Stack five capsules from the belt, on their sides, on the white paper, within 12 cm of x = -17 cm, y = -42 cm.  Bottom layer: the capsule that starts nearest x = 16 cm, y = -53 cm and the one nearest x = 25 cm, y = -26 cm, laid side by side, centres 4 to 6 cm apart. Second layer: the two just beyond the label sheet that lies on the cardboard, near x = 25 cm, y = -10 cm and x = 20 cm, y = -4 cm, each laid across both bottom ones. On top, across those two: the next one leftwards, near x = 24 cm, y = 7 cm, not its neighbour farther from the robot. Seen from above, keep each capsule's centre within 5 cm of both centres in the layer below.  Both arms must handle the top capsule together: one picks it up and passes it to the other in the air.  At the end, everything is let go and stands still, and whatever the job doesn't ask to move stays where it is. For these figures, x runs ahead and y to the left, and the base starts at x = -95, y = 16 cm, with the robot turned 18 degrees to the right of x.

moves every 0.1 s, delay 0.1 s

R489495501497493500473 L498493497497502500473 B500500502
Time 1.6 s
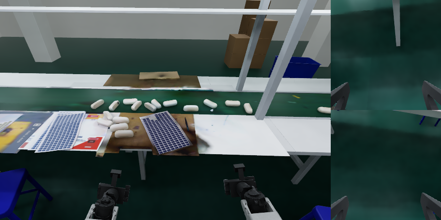C535 R590687368509560580599484501089e583660216 L446693363492563577599516497089e451659213 E500536

R480488503495487501473 L496485495494505499473
R478484504494483500485 L493478495493506500484
R483477508495484499500 L491476496494506501500
R485477508495485498500 L492476497494505501500
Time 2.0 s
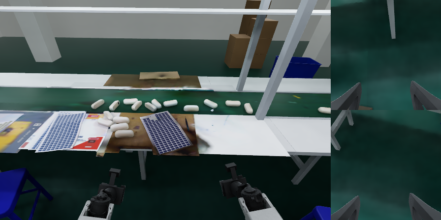C535 R579687367493567574597487521061e590658219 L445690360498570571598514489060e445658213 E500536

R483479507495485499500 L493476496494505500500
R478481506494483499500 L493478495495506500500
R491484505496491499500 L496482497496504501500
R494481506497491498500e523488521 L493480497495503502500e386448523
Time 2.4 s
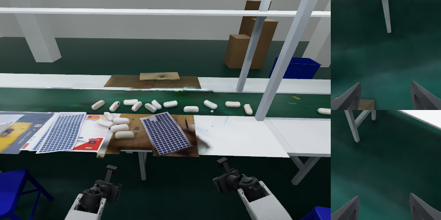C535 R566681367475572565588489546061e603653226 L442683355504576565598511482060e431653212 E500536

R489480506496488498500e528491527 L492479495492505502500e373440532
R480485504494484497500 L487473493490506503500e370428539
R483480510496485496500 L484466490488508503500e368412545
R483478511496485496500 L481464486485509504500e368398550
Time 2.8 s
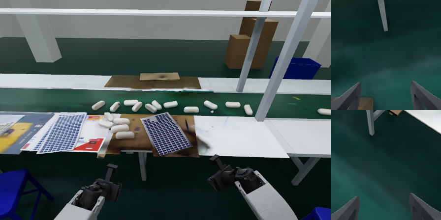C535 R558678366467577554579491561061e611649234 L443682355507577563597509478060e415647215 E500536

R483479511496485496500 L477464481483509505500e372387553
R485482510496485495500 L474463478481509506500e377378555
R484481510496485495500 L469462475479510506500e384370555
R483479511496485495500 L464460473478509507500e392365555
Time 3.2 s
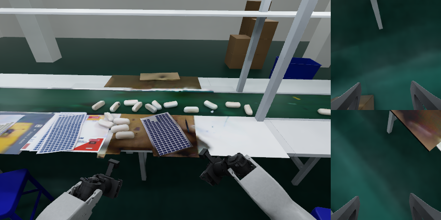C535 R546671366458583537559494580061e618639251 L446676355512581557595507469060e396633224 E500536

R483478512497485495500 L459459471477509508500e401361553
R482478513498485495500 L455457470477508509500e410356551
R481479512498485494500 L451456469477508509500e419352549
R480478512498485494500 L448455467476507510500e426348547
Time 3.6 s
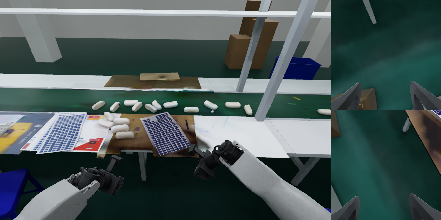C535 R538667367457587524542496590061e621631264 L447671354515585550592507461060e384620233 E500536

R489483511499491496500 L447461468478505509500e436360538
R499488511 L446465469480503508500e443370531
R504493508 L444469470481501508500e448380524
R504501501 L441472472483499507500e453388518
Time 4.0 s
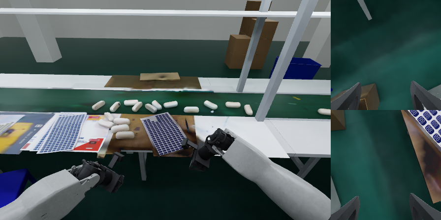C535 R533660370459589519532494595061e620624274 L449667352516589543589506454060e377608241 E500536

R493498501498494498500 L439468471482499508500e457388516
R482491503497488496500 L440463470481500508500e460379519
R486487507499491497500 L444466472483500507500e465390515
R482475514502491497500 L445462471481501508500e468380518
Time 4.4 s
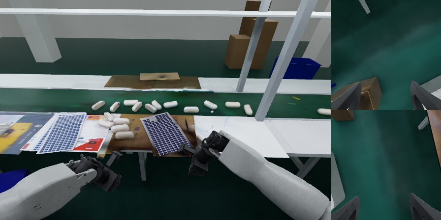C535 R529663368461592509521499598061e618621279 L447664350515592537587506450060e373596246 E500536

R477478509500487496500 L443458469480502508500e470374518
R484486506500490497500 L444460471481501508500e473382514
R491489507502497500500 L445462472482500507500e475391510
R488489505501494498500e486490510 L444459471484500506500e476390504
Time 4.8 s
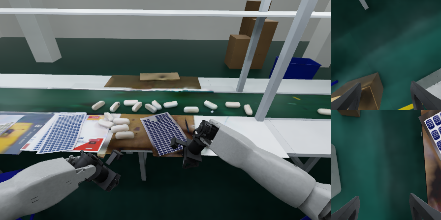C535 R523657370464593506509497600061e614616286 L446662349514593533585506448060e371588249 E500536

R503501501500501500500e496500495 L445467475485498506500e480402505
R493494502499497499500 L446463475484499507500e482400502
R481488498498489496500 L447461475487500505500e483403498
R486486502499491496500 L450467476487500505500e487408501
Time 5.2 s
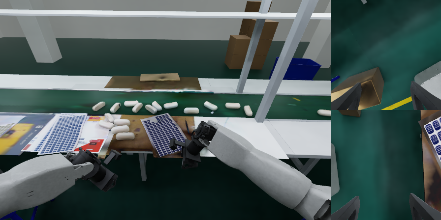C535 R519663369466594502504499600061e608617286 L440661346512595528584505445060e365580251 E500536

R488476508502497500500 L454473480486499506500e491417504
R485475506501493499500 L456477481488500505500e492426502
R491485503500494498500 L462485484489500505500e496437506
R494488503 L469491490490500506500e501448509
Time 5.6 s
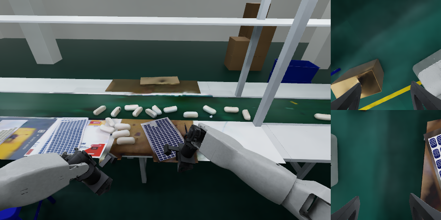C535 R519665372470596499493499600061e606612290 L438659342510598519583502444060e368568253 E500536

R485482502500493498500 L475488493493502504500e501456507
R488486500499493497500 L487485500494503505500
R484483503500492496500 L499479503499503502500
R489482504500495498500 L504485500498503501500
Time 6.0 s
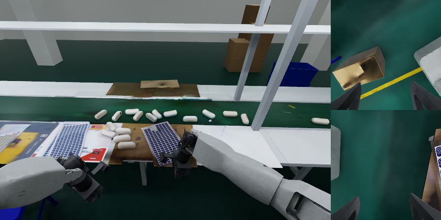C535 R511674369474596496485500599061e596613290 L426667340506599511581501442060e364565256 E500536

R493482506 L503490498496502502500
R492485505501496499500e482472500 L499491498495502504500e508476511
R490487504501493497500e477466502 L498489496495503505500e508472511
R490487502500495498500e478465500 L502488497496503504500e510471513
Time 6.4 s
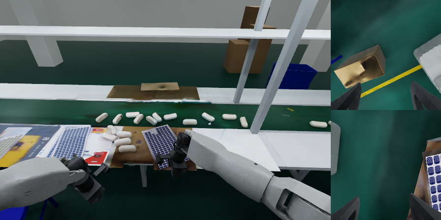C535 R512685373476597496479499598061e595621293 L429679340505599509581501441060e369575258 E500536

R486485501500495499500e476465500 L503487497495502503500e510471514
R489484503500495499500e477464500 L502488497495502503500e511472514
R491486503500496498500e481471501 L501488497496503503500e507477509
R492486502501496498500e481471501 L500489497497502503500e508478509
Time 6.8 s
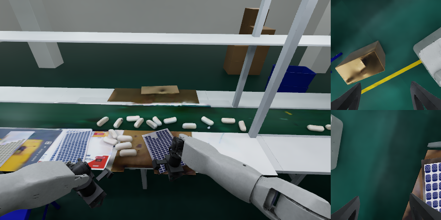C535 R506691369479598494472500596061e585620290 L426685335503600504579500438060e369576257 E500536

R490487501501496499500 L502489497497502503500
R491488501500496499500 L502489498497502502500
R492488502500496498500 L502490498498502502500
R494490502 L501493499
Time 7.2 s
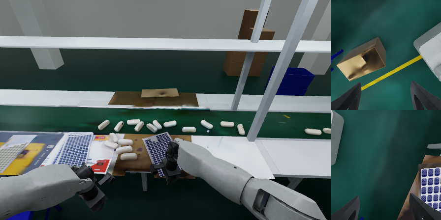C534 R504689375481598493465500594061e581612297 L428682339502600501578499438060e373570264 E500536

R496491501 L501495499
R498493502 L503496500
R500494503 L503498500
R500495503 L503498500
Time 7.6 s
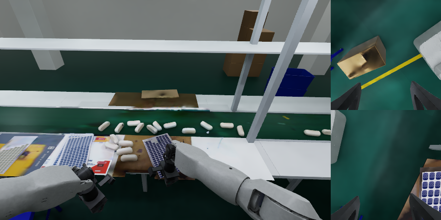C535 R503700376482598492465501594061e578621297 L427693341501600501578500437060e372579267 E500536

R500496502 L503498500
R500497501 L502498500
R500497501
R501497501
R501498501
R500498501
R499498500
R499498500
R500498500
hold
R500498500
hold
hold
R500498500
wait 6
R499498499
L500498500500500500500 E500623
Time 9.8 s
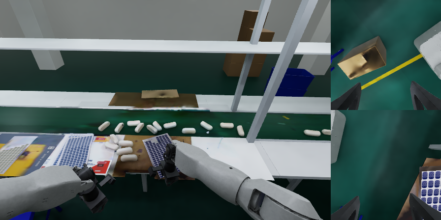C535 R503700376483598492465501594061e578621297 L428693341501600501577500437060e372579268 E500542

E500623
E500582
E500520
hold
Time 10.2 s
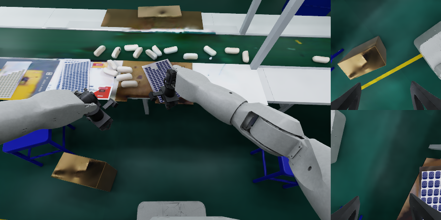C560 R503691370482598493466501594061e578612291 L428684335501600501577500436060e372571262 E500560

B505500500
B510499500
B515499500
B519499500
B520499500
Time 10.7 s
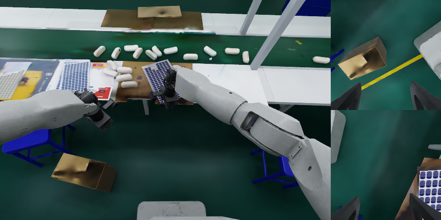C560 R503691371482598493466501594061e578612292 L428684337501600501577500436060e372571263 E500560

B520499500
B520498500
B519498500
B519498500
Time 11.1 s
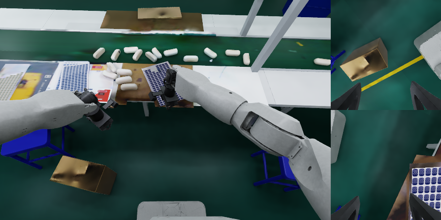C560 R502686371482598492465501594061e578608293 L427679337501600501577500437060e372566263 E500560

B519498500
B520498500
B520498500
B520498500
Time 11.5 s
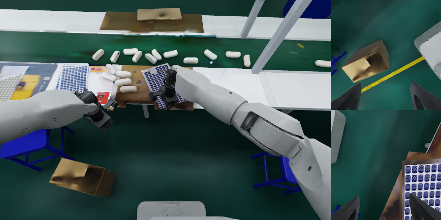C560 R503690370482598492465501594061e579612292 L429683335501600501578500437060e374570261 E500560

B520498500
B520498500
B520498500
B520498500
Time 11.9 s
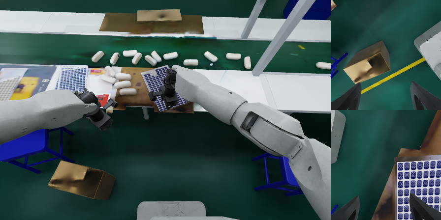C560 R502691369482598493466501594061e578612291 L427684335501600501577500436060e372571261 E500560

B519498500
B519498500
B519498500
B519498500
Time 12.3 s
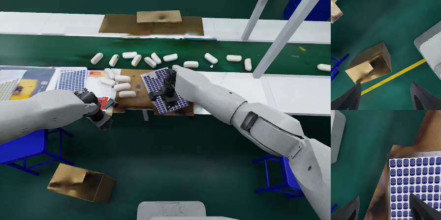C560 R504692370482598493465501594061e580613292 L429685335501600501577500437060e374572262 E500560

B520498500
B520498500
B520498500
B520498500
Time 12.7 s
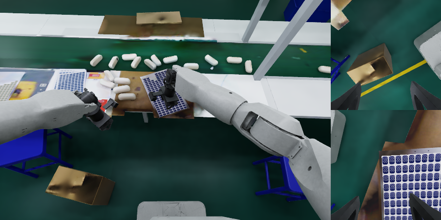C560 R502689370482598493466501594061e576611291 L426682336501600501577500436060e370569262 E500560

B520499500
B519499500
B519498500
B519498500
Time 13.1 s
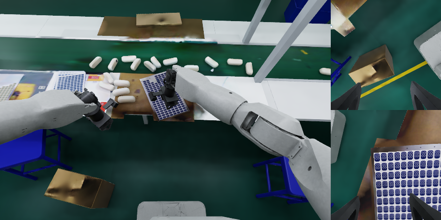C561 R508698370482598493465501594061e584619292 L433691336501600501577500437060e378577262 E500560

B520498500
B520498500
B520498500
B520498500
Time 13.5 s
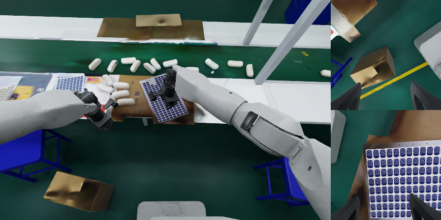C559 R503693374482598493466501594061e578614296 L428686340501600501577500436060e372572267 E500560

B520498500
B520498500
B520498500
B520498500
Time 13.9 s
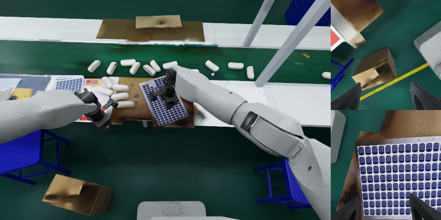C560 R498693369482598492465501594061e573615291 L423686334501600501577500437060e368573260 E500560

B519498500
B519498500
B519498500
B519499500
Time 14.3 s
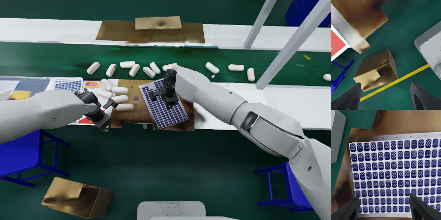C559 R501691372482598492465501594061e576613293 L426684337501600501578500437060e371571263 E500560

B520499500
B520498500
B520498500
B520498500
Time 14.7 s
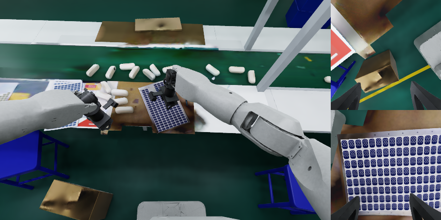C560 R502692370482598493465501594061e577613292 L427685336501600501577500436060e371571262 E500560

B520498500
B520498500
B519498500
B519498500
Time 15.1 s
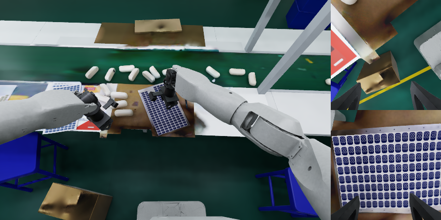C559 R509692369482598493465501594061e584613291 L434685335501600501577500436060e378572261 E500560

B519498500
B520498500
B520498500
B520498500
